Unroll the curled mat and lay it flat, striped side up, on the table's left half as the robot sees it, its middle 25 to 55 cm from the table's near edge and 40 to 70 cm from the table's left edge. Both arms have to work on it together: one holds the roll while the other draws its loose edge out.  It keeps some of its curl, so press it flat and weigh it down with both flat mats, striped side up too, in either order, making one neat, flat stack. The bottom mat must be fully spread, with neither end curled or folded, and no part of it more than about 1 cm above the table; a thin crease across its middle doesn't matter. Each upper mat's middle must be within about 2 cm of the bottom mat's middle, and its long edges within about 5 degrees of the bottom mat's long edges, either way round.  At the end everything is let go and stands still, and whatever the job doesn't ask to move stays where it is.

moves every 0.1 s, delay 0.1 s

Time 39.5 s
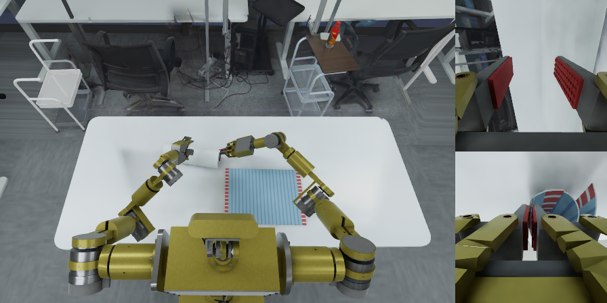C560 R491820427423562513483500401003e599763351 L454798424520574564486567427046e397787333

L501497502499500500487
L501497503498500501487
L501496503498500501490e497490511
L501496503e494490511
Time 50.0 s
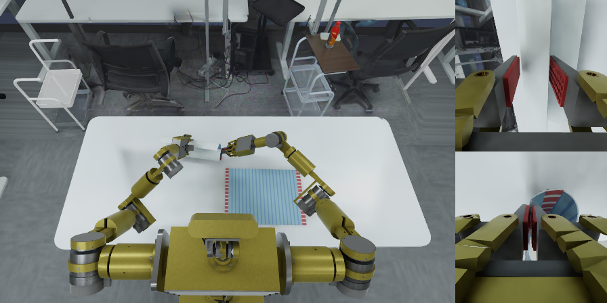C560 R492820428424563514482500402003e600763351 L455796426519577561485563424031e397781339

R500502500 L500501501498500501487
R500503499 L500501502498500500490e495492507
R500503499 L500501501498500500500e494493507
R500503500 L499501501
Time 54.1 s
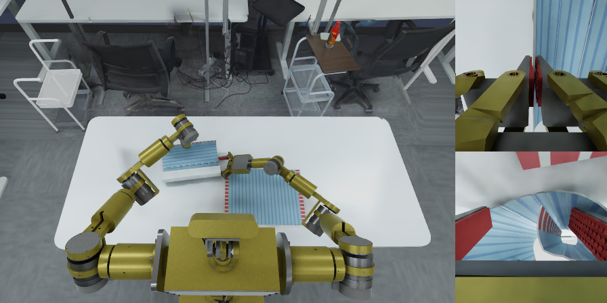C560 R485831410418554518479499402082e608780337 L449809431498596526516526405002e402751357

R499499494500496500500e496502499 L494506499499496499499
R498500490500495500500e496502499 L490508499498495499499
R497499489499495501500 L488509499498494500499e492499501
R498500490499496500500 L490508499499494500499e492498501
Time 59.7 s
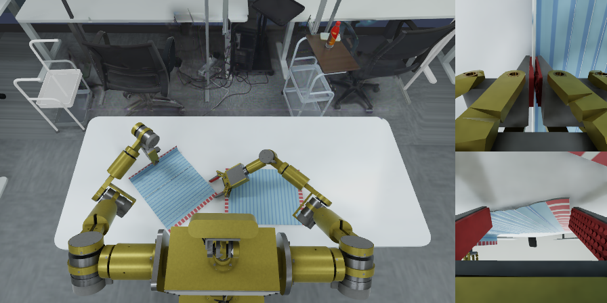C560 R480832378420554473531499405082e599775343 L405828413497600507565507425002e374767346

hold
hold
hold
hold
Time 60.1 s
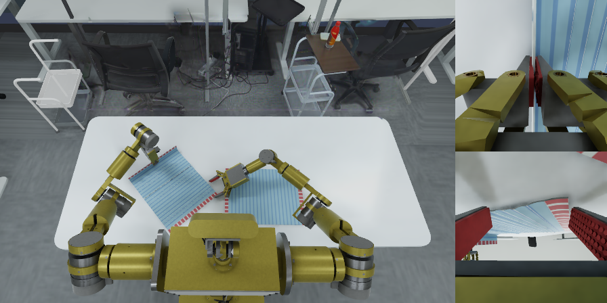C560 R480832377420553473531499405082e599774344 L404828413497600507565507425002e374767346

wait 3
R503495501 L499501499499498499499
R507490502500500499500 L498501498498496498499
R508488503 L497500497497496498499
R508488503501500499500 L497500497497496498499
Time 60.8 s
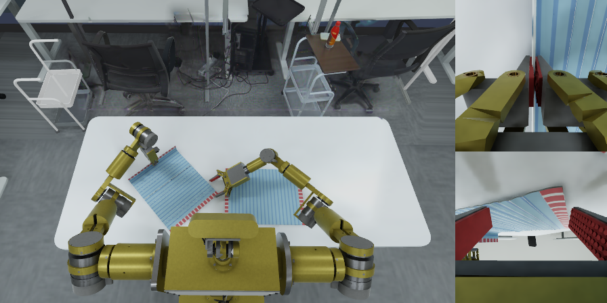C560 R482828378420554473532499405082e601773344 L404829412499600504568504427002e373767346

R508488503 L498500498498496498499
R508489503500500499500 L498500498498496498499
R508489503 L497500498497496497499
R506491502501500499500 L498499499498497498499
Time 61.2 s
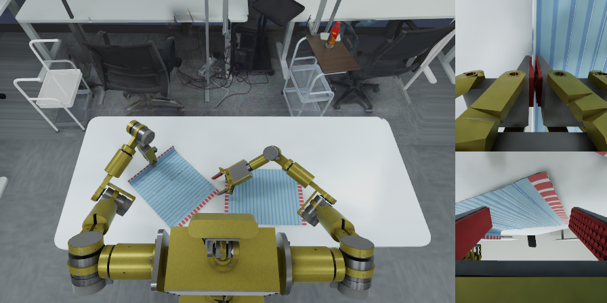C560 R485823378421555473532499405082e604772345 L403829411503600500572498431002e373766346

R508493502501500498500 L498499498498497498499
R511493503501500497500 L498500497498496497499
R512493504501500497500 L497500498498496497499
R512492503501500497500 L497500497497496498499
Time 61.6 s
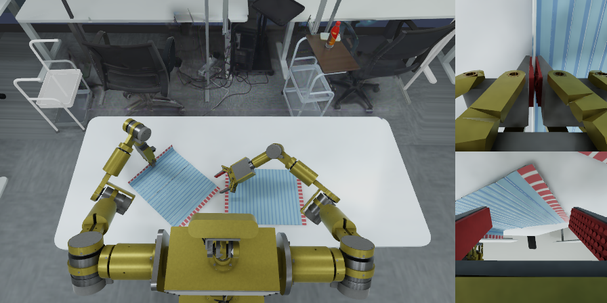C560 R489820380423558474531499405082e608769346 L402829410506600497575494435002e373766346

R513493503501501496500 L498500497497496498499
R513493503502501496500 L498500498498496497499
R512493503502500497500e505498500 L497500498498496497499
R510494503e502500500 L498500498498497498499
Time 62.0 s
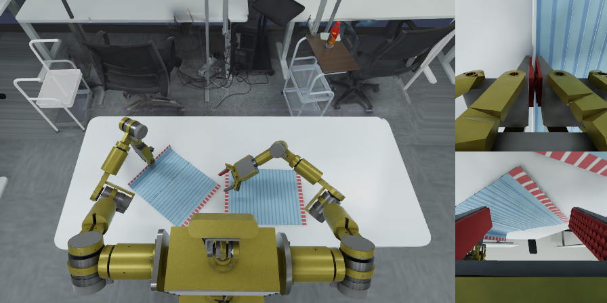C560 R494817381426563475531499405082e611767347 L401829409510599494578488439002e372765346

R509494503500501497500 L498500498498497498499
R512495503501501496500 L498499497498496498499
R513495503502500496500 L498499497498496497499
R513495503501500496500 L498500497498496497499
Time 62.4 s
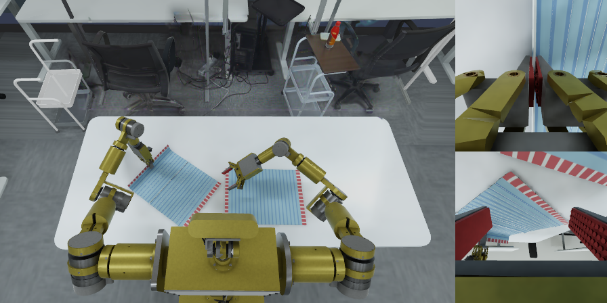C560 R499815382429566476530498405082e614765348 L400829408514599492581484443002e371765346

R513494504501500496500 L498500497498496498499
R513494504502501496500 L498500497498497497499
R513494503502501496500e505498500 L498500497498497497499
R513495502501500496500e502499500 L498500498498496498499
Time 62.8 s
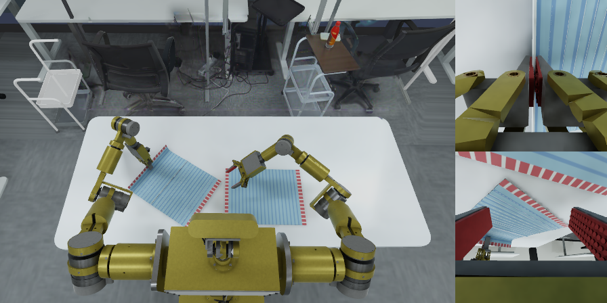C560 R505813383433571478529498404082e616762349 L399829407518598490583479448002e370765346

R511495503501500497500 L498500498498496497499
R512495504501500497500 L498500497499496497499
R513494504501501496500 L498500497499496497499
R513494503502501496500 L499501496498497497499
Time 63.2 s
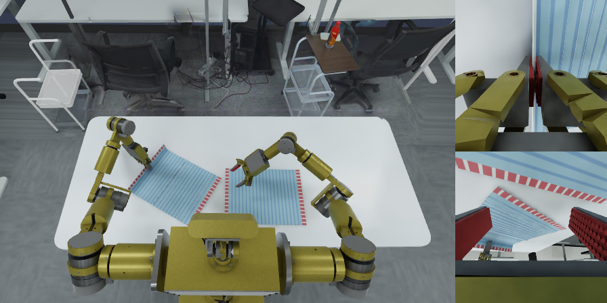C560 R509810384437574479529498404082e618760350 L399828406523597489585474453002e369765345

R513494503502500496500 L499500497498497497499
R514495503501500496500 L498500497498496497499
R513494503501501496500 L498500497498496497499
R512495503501501496500 L499500497498496498499
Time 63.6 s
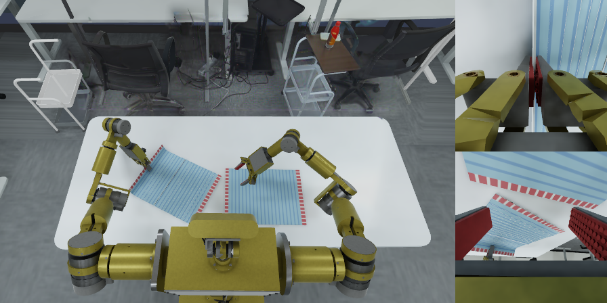C560 R515808385441579481528498404082e620757351 L398829405528595487585469458002e368766344

R512495503502500497500e501498501 L499500497499496498499
R512494503502500496500e501498500 L499500496499497497499
R512493504501501496500 L499500496498497497499
R512494503501501497500 L498500497499496497499
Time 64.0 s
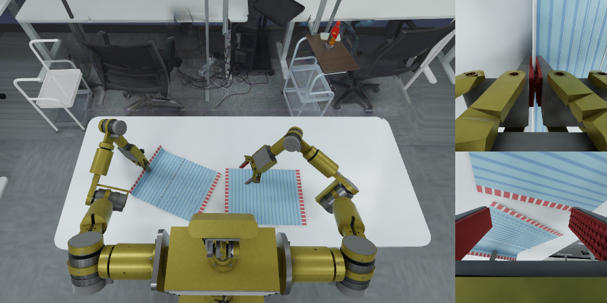C560 R520806386446582483527498404082e621755351 L398829403532594487586465463002e367767343

R513495503501500496500 L499500497499496497499
R513495503501500496500 L499501496498496497499
R513494504502501496500 L499500496498496497499
R513494503502501496500 L499500496499497497499
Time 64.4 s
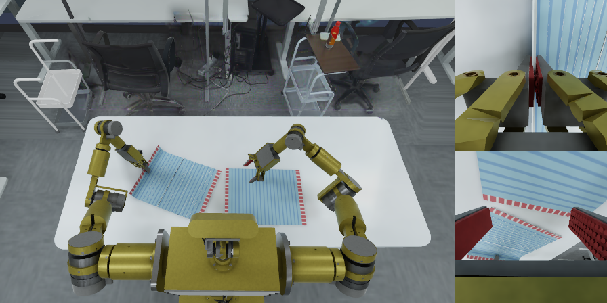C560 R526804387450585485527498404082e622751352 L397829402537592487586460469002e366768341

R512494503501500496500 L499501497499497497499
R512494503501500496500 L499501496499496497499
R512493503501501496500e500497501 L499500496499496496499
R512493503501500496500e500497501 L499500496499496496499
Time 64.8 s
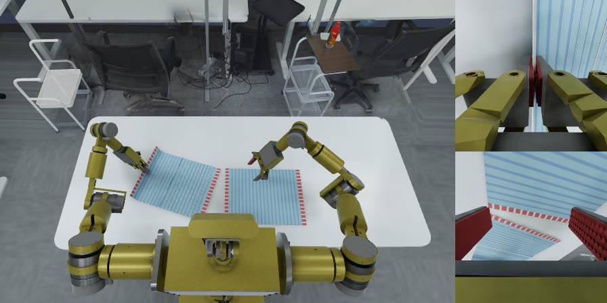C560 R532802389456589487526498403082e624748353 L397829400543590487586456474002e364770339

R511493503502500497500 L499500496499496497499
R512493503502501496500 L499500496499496497499
R512493503501500496500 L500500496499496497499
R510494503501500497500 L500501497499497497499
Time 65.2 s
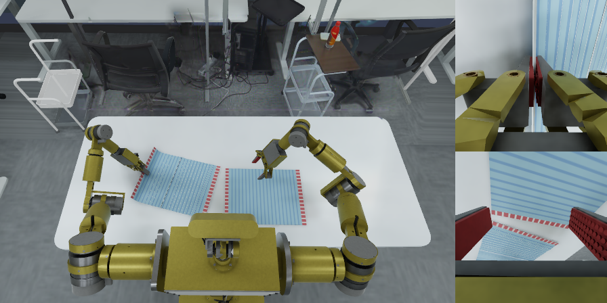C560 R536798390461591488525499403082e624745354 L397829398547587489585451479002e363772337

R508492502501500497500 L500501497499497497499
R509489502501500496500 L499500496499496497499
R509488502502501495500 L500500496499496496499
R508488502502500495500e494494503 L500501496499496496499
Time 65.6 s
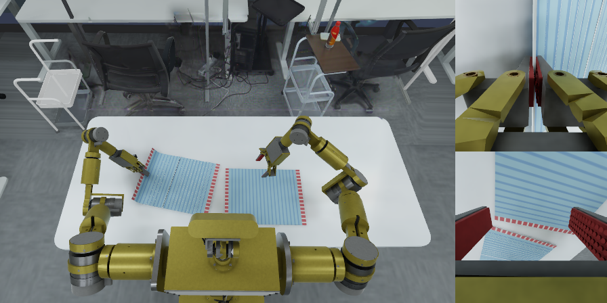C560 R541795390466594490525499403082e624741355 L397829397552585490583447484002e363774334

R508488502501500496500e493495503 L500500496499496497499
R506488502501500497500 L500500496499496497499
R508489502502500496500 L500501496499496496499
R506491502501500497500 L500501497499497497499
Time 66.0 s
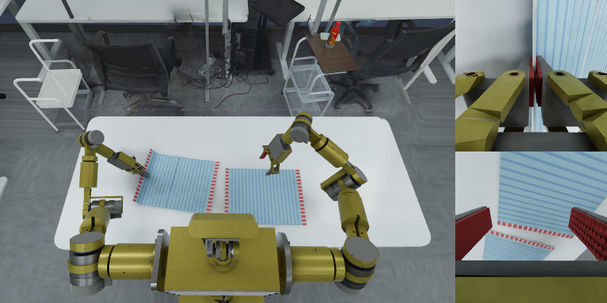C560 R545790391472596492524499403082e622738356 L397829395557582492581442489002e362775332

R502496501 L497497498500499500514
L496493500500500502514
L492492501501500506525
L490493502501500510517
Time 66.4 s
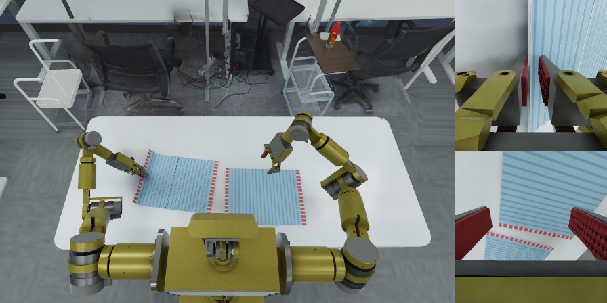C560 R545789392473596492524499403082e622737357 L395827395555583493583445490017e361776331

L490494501501500510510
Re496505500 L493494501501500508500
Re496505500 L493498501501500509500
L492500501501500511500
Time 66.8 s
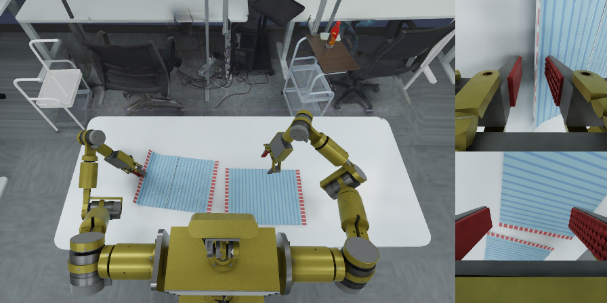C560 R546789392474596492524499403082e621737357 L391825395542591494590457490026e361775332

L492500501501501511500
L494499501501501508500
L496501501501500507500
L496504501501500507500
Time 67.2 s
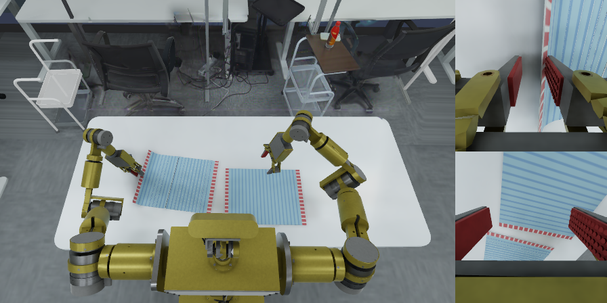C560 R545789392474596492524499403082e621738357 L388825396529596495595470489026e362775333

L497504500501500507500
L497503500501500506500
L497503500501500505500
L497503500500500505500
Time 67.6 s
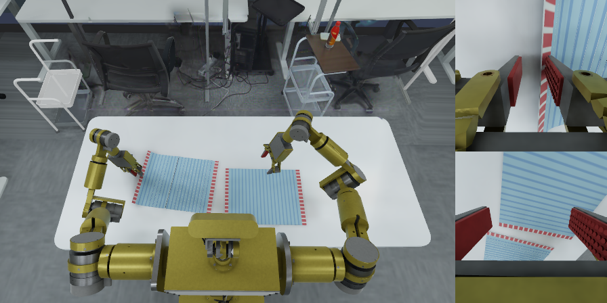C560 R545789392474596492524499403082e621738357 L386827396520598497597479489026e363775333

L498503500500500504500
L499502501500500503500
L499502501501500504500
L498502500501500504500
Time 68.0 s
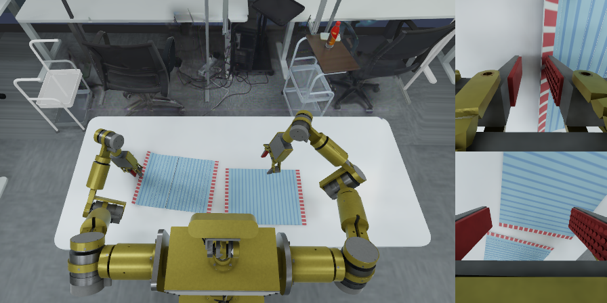C560 R545789392474596492524499403082e621738357 L385828396514599497598485489026e363776333

L499503500500500503500
L499502500500500503500
L499502500500500503500
L499502500500500503500
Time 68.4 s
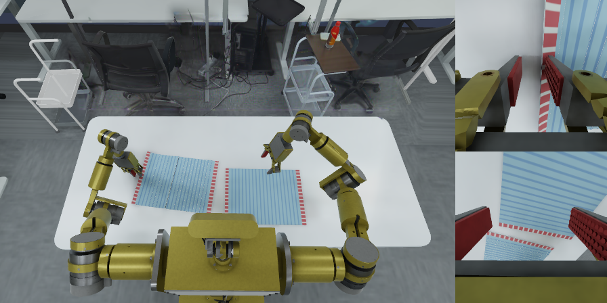C560 R545789392474596492524499403082e621738357 L385829396510599497599490489026e364776333

L498502500500500503500
L498502500501500503500
L499502500501500503500e506503500
L499502500500500503500e506503501
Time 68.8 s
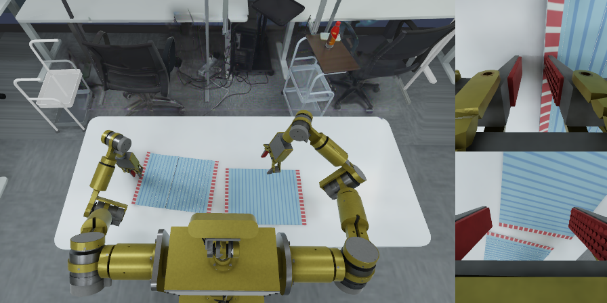C560 R545789392474596492524499403082e621738357 L384830396505600498599495489026e364777333

L500502500500500503500
hold
hold
hold
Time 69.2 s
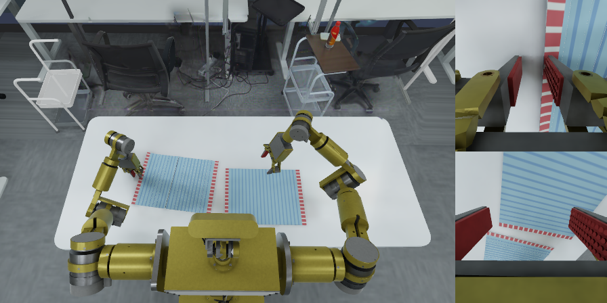C560 R545789392474596492524499403082e621738357 L384830396503600498599497488026e366777333

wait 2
L499501500
L498502500
L498502500
L499502500
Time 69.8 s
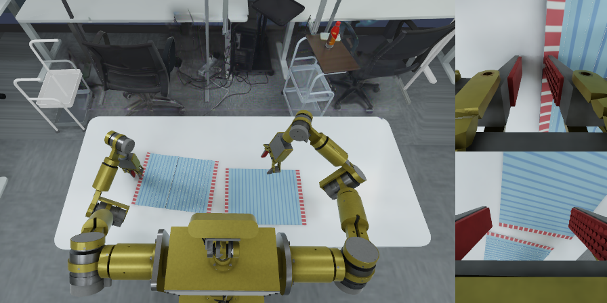C560 R545789392474596492524499403082e621738357 L384831396503600498599497488026e366778333

L499502500
hold
L499502501
L499502501
